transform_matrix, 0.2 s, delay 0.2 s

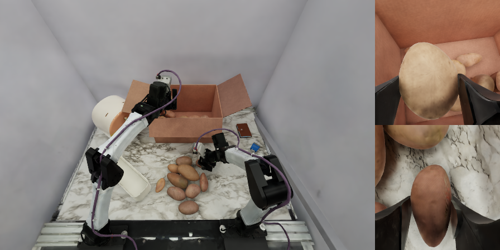R 311 -165 27, 21 61 -76, 95 -30 2, 49. L 561 15 278, 90 -20 -40, -20 -98 4, 71. Camera -59 -59 851, 62 -3 -78, -5 -100 0
right matrix: 0.212 0.954 0.211 0.311 0.730 -0.298 0.614 -0.165 0.649 0.024 -0.760 0.027; gripper: 0.049
left matrix: 0.395 -0.202 0.896 0.561 -0.049 -0.979 -0.199 0.015 0.917 0.035 -0.397 0.278; gripper: 0.071

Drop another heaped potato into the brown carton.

right matrix: 0.206 0.949 0.240 0.319 0.722 -0.313 0.617 -0.165 0.660 0.046 -0.750 0.086; gripper: 0.006
left matrix: 0.443 -0.226 0.868 0.539 -0.097 -0.974 -0.205 0.023 0.891 0.007 -0.453 0.297; gripper: 0.092
